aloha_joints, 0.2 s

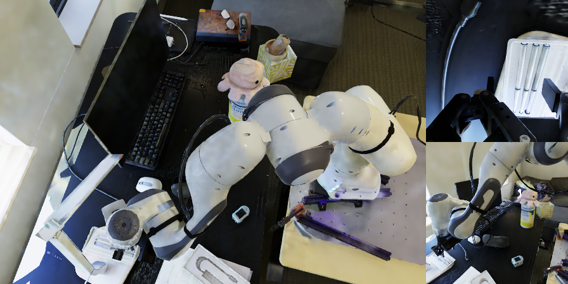R joints 33 46 0 -91 -17 149 49, 636 385 75, 25 -2 -97, 2 100 -2, 59. Camera 304 495 1161, 12 -42 -90, -97 -24 -1
[0.573, 0.806, -0.005, -1.596, -0.301, 2.594, 0.856, 0.68]

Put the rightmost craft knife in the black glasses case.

[0.568, 0.814, 0.000, -1.588, -0.279, 2.603, 0.834, 0.68]
